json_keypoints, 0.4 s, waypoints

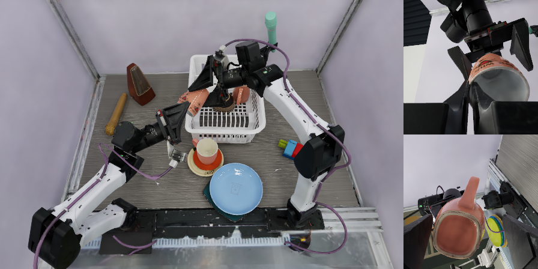R 318 36 350, 3 95 -31, 7 -31 -95, 87. L 257 69 373, 35 -92 18, 31 -7 -95, 5. Camera -176 16 958, 50 1 -87, -1 -100 -2
{"right": {"points": [314.2, -77.8, 387.1, 313.8, 53.0, 400.7, 321.5, 19.5, 299.0]}, "left": {"points": [215.8, 179.6, 350.9, 261.4, 68.4, 361.0, 253.6, 70.1, 384.8]}}

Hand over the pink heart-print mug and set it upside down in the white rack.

{"right": {"points": [308.1, -72.9, 394.6, 311.4, 55.9, 405.3, 319.6, 27.3, 313.7]}, "left": {"points": [216.0, 179.5, 349.9, 260.7, 68.5, 363.4, 254.3, 70.0, 382.3]}}
